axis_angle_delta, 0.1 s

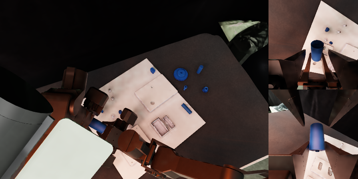R 335 43 124, 74 53 -41, 63 -76 15, 30. L 356 68 164, 9 -11 -99, 63 -76 14, 52. Camera 151 -6 778, 39 -14 -91, -36 -93 -1

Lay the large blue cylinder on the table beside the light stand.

right position: 0.0 0.0 0.0; rotation: 0.04 -0.94 0.33 0.1; gripper: 2.3
left position: 0.0 -0.3 -1.2; rotation: -0.72 -0.51 0.46 0.4; gripper: 4.9
